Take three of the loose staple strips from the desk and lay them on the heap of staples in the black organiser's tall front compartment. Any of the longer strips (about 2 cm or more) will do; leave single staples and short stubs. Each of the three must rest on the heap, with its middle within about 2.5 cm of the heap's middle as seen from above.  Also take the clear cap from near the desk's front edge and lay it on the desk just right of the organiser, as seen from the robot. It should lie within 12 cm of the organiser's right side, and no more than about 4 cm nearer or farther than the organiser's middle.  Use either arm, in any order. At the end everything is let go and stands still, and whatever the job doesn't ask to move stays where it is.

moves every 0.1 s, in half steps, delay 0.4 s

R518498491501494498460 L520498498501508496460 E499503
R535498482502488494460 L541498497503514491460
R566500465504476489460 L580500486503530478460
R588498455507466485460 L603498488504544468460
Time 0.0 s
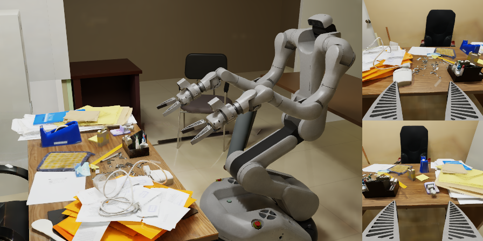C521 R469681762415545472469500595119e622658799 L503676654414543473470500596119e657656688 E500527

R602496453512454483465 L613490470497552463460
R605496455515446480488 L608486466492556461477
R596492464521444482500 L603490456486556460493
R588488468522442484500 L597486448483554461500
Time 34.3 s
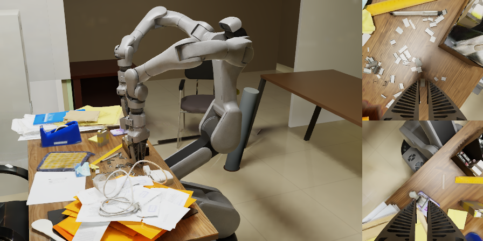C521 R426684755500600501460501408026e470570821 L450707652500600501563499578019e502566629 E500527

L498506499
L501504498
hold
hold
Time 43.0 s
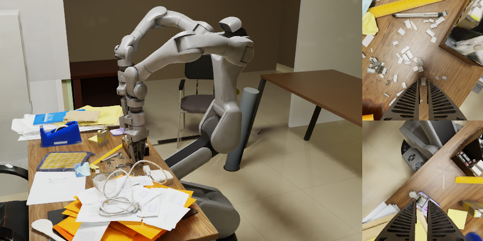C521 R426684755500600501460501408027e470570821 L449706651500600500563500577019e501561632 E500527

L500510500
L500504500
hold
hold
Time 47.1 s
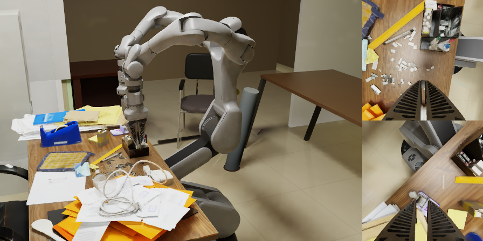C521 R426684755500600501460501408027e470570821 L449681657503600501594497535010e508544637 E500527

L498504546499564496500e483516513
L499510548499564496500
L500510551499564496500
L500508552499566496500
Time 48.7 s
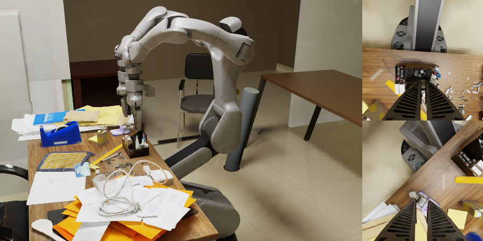C521 R426684755500600501460501408027e470570821 L445682696504599489538489408010e497548663 E500527

hold
hold
hold
L500510500
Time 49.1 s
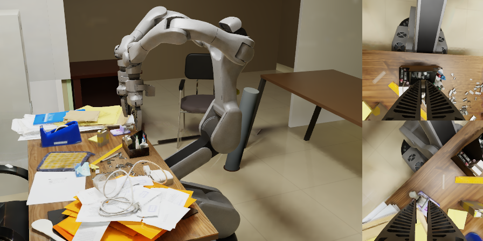C521 R426684755500600501460501408027e470570821 L446682698504599489538488408010e496549665 E500527

L501522498
L503542497
L502556494
L503558492
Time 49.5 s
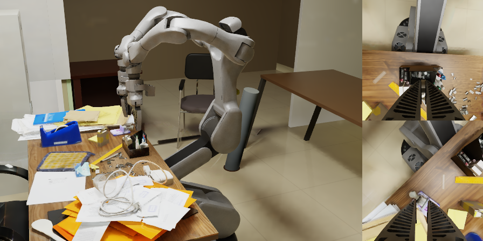C521 R426684755500600501460501408027e470570821 L445683698504599490538489408010e496550666 E500527

L502554494500502500500
L502544494
L501536496
L501524496
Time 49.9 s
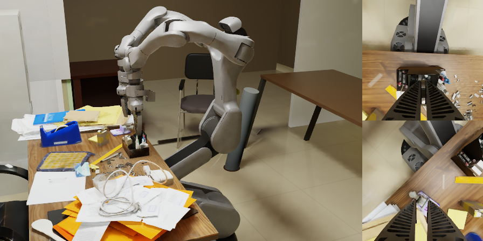C521 R426684755500600501460501408027e470570821 L446692697504599490537489408010e494554666 E500527

L499518497
L499510497499498502506
L499506497499498502506
L501502496500500500504
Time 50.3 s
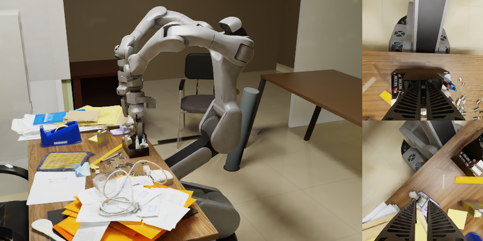C521 R426684755500600501460501408027e470570821 L446698697504599490536489407010e493558667 E500527

L497500495
L499500496
L499502497
hold
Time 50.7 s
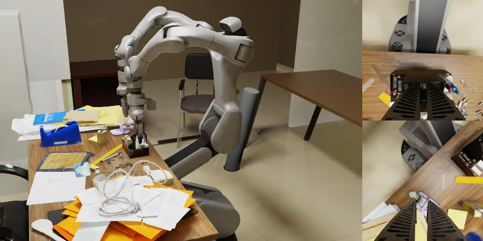C521 R426684755500600501460501408027e470570821 L446699697504599490537489408014e492558667 E500527

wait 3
L501482503
L499462504
L497424508
L497400509
L488408473500492500500
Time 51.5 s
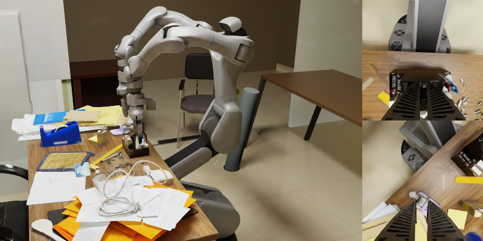C521 R426684755500600501460501408027e470570821 L446699696504599490537489408014e493557666 E500527

L483428436499482502500
L484462421501456503500
L486484428503436503500
L485496432503428503507
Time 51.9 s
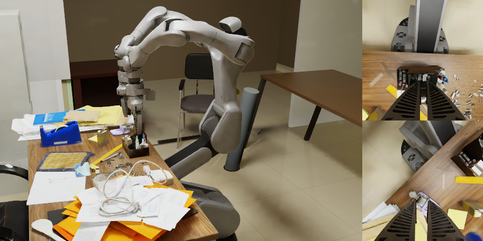C521 R426684755500600501460501408027e470570821 L445683696505599490538489408014e496550663 E500527

L487496439503426503507
L489496444501426504500e513486479
L488496446501428504500e513486481
L487496449501428504500
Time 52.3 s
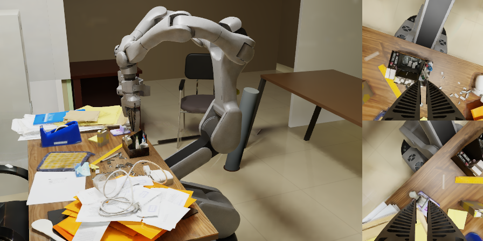C521 R426684755500600501460501408027e470570821 L443679682507600494570491429016e499545656 E500527

L490498448499426504500
L492498447499426504500
L493498445499428504500
L492498442497428503500
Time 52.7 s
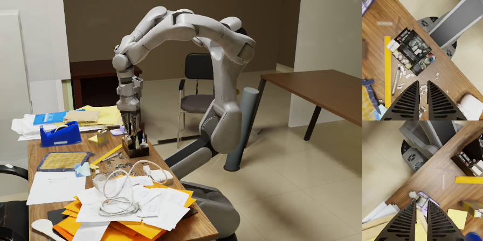C521 R426684755500600501460501408027e470570821 L441679672506600499596494472019e502544651 E500527

L491498444497428503500
L491502438497426503500e503524459
L491506432497426503500e500532454
L500542424498442499500
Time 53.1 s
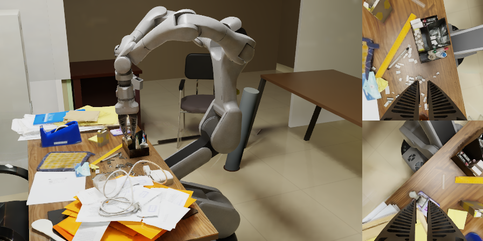C521 R426684755500600501460501408027e470570821 L439679661503600501597497523019e503544646 E500527

L500570424501460498500
L500586448501480498500
L504592463501492498500
L501580484
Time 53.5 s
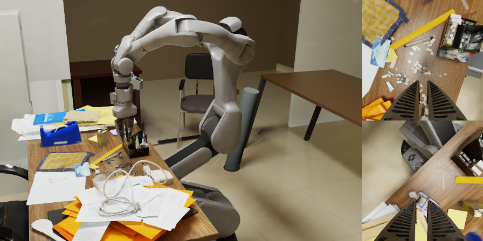C521 R426684755500600501460501408027e470570821 L435681649499600499577501564019e502550640 E500527

L501566485
L499544489
L500528494
L500512500
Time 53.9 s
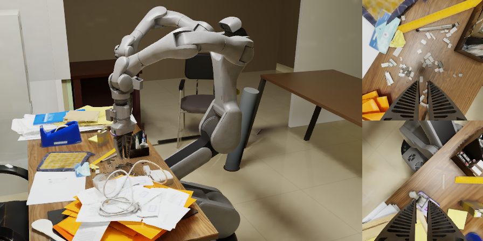C521 R426684755500600501460501408027e470570821 L435697640500600500571500571019e499560637 E500527

L501506503
hold
hold
hold
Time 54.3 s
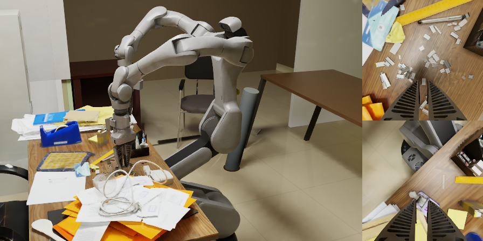C521 R426684755500600501460501408027e470570821 L435704638500600500570500571019e498565637 E500527

hold
L499508502
L499516502
L499520502
L499520504
L499518502
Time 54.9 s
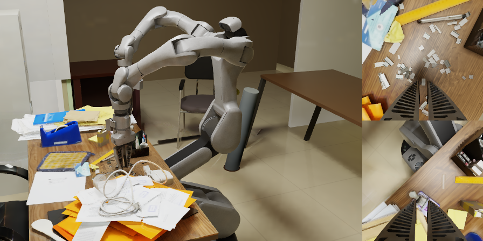C521 R426684755500600501460501408027e470570821 L435704638500600500571500571019e498566637 E500527

L499514502
L499510502
L499508502
hold
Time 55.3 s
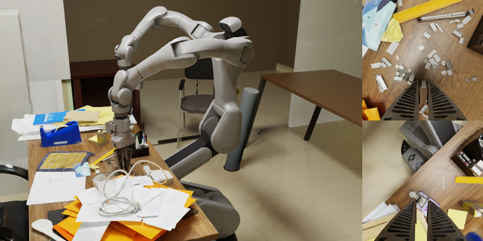C521 R426684755500600501460501408027e470570821 L435708639500600500570500571019e497568637 E500527

hold
hold
hold
L499500502500500500490
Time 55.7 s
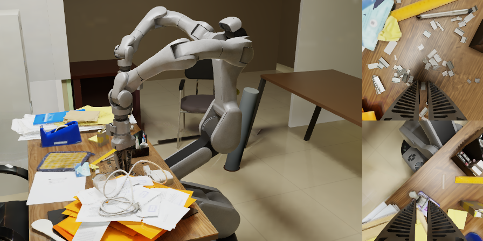C521 R426684755500600501460501408027e470570821 L435710639500600500570500571019e496569637 E500527

L497500501500500500490
L499500502500500500494
hold
hold
hold
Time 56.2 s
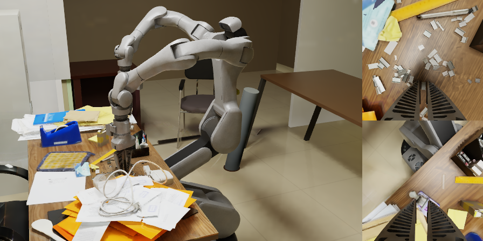C521 R426684755500600501460501408027e470570821 L435710639500600500570500571009e496569638 E500527

hold
L502486501
L500472500
L500446500
L503428505
L501406509500522500500
L502394513500544500500
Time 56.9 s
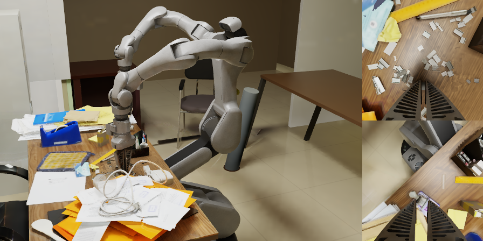C521 R426684755500600501460501408027e470570821 L435708639500600500571500571009e497567637 E500527

L500404525501558503500
L501418536501562503500e532442492
L507442549502564501500e525460494
L512462559502564501500
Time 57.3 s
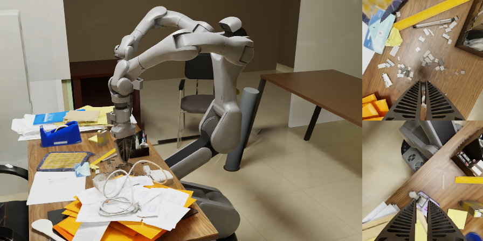C521 R426684755500600501460501408027e470570821 L436692640501600500580499559009e501557637 E500527

L515482562500564500500
L515494562501564498500
L517500563501564498500
L518504561501564498500
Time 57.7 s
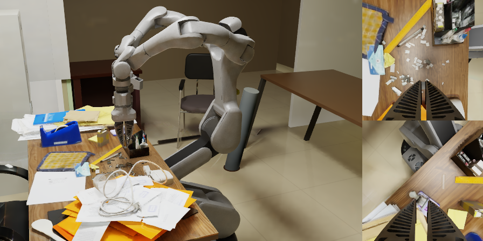C521 R426684755500600501460501408027e470570821 L437680649500600500598500519009e505548637 E500527

L520504561499564497500
L520504561499564497500
L520504566501564498500e491506510
L522506566501564498500e488510511
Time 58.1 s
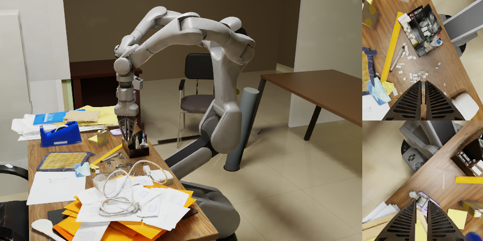C521 R426684755500600501460501408027e470570821 L439680661500600500597500474009e506545639 E500527

L525510571501564498500
L526510576499564497500
L524510580501558498500
L522508581501552498500
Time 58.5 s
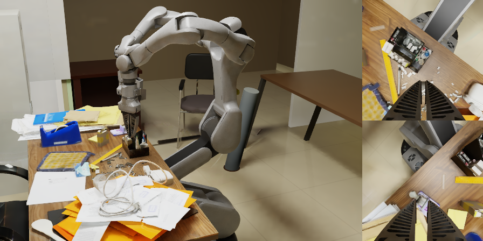C521 R426684755500600501460501408027e470570821 L441680673499600499576500434009e504545643 E500527

L519508571501532498500
L517508563498514499500
L512506542
L510504528
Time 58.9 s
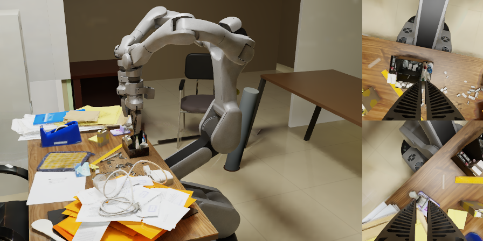C521 R426684755500600501460501408027e470570821 L446681689500600499543500410009e501547648 E500527

L503502509
L503502503
hold
hold
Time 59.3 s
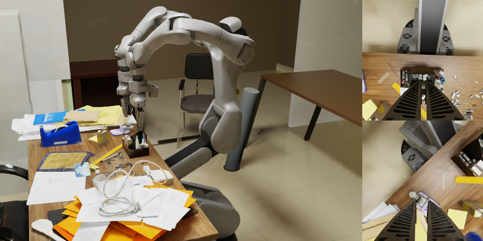C521 R426684755500600501460501408027e470570821 L448682698500600499537499407009e499547654 E500527

L503512499
L504522499
L503540497
L501554496
L501556498
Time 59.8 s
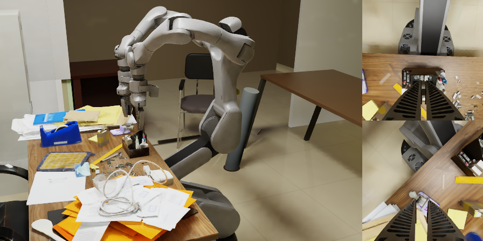C521 R426684755500600501460501408027e470570821 L448683699500600499537499407009e498548654 E500527

L499550497
L499540497
L497534497
L497524497
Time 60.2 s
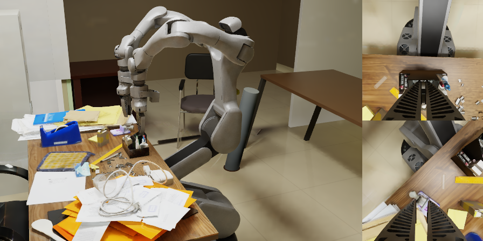C521 R426684755500600501460501408027e470570821 L449691699500600499537499407009e496552655 E500527

L497516497
L495508496500500500506
L495504496500500500506
L497502497
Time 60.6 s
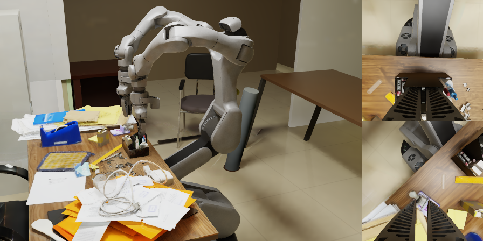C521 R426684755500600501460501408027e470570821 L449698699501600499537499407009e495556656 E500527

hold
hold
hold
hold
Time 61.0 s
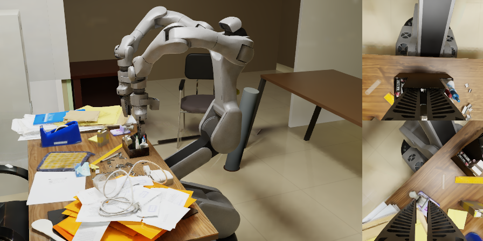C521 R426684755500600501460501408027e470570821 L449699699501600499537499407013e494557656 E500527

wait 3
L500480500
L500460500
L501420503
L502394501
L509396467
L522412434
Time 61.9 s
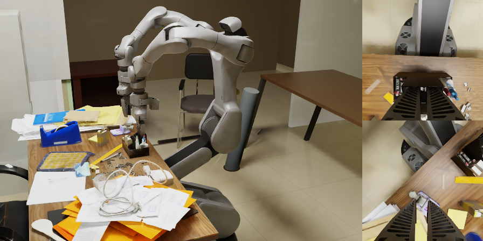C521 R426684755500600501460501408027e470570821 L449696698501600499537499407013e496554655 E500527

L536446404
L542472392
L543484388504498501500e565484404
L543482390e572492404
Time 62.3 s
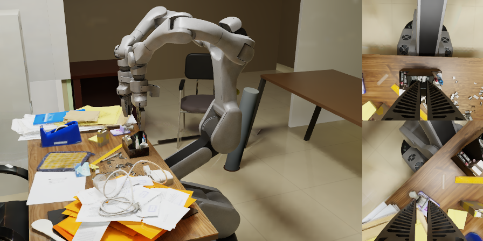C521 R426684755500600501460501408027e470570821 L451678693501600499536499407013e503545649 E500527

L536486409
L530486428
L519490454
L511492472
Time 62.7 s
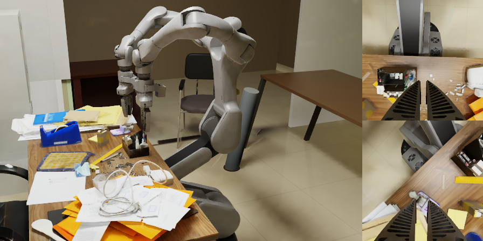C521 R426684755500600501460501408027e470570821 L460675670501600499537499407013e513539634 E500527

L506494489
L503496497
hold
hold
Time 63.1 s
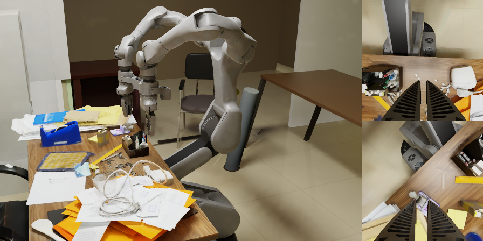C521 R426684755500600501460501408027e470570821 L464674658501600500537500407013e521539625 E500527

hold
hold
hold
hold
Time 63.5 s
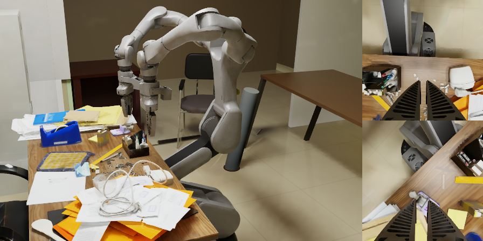C521 R426684755500600501460501408027e470570821 L465673658501600500538500407013e522539624 E500527

hold
hold
hold
hold
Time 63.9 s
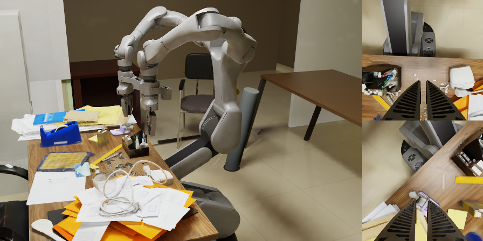C521 R426684755500600501460501408027e470570821 L465673658500600500537500407013e522539624 E500527

hold
hold
hold
hold
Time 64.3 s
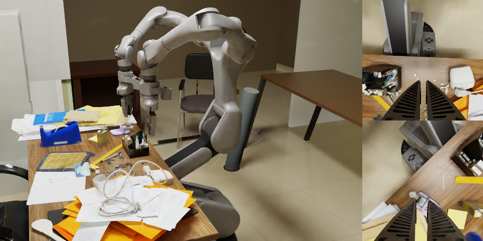C521 R426684755500600501460501408027e470570821 L465673658500600500537500407013e522539624 E500527

hold
hold
hold
hold
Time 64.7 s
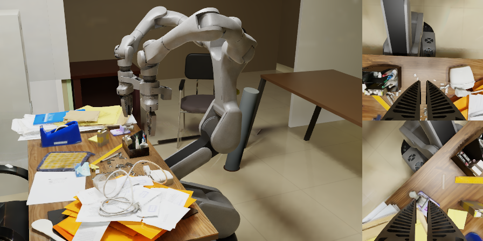C521 R426684755500600501460501408027e470570821 L465673658500600500537500407013e522539624 E500527

done
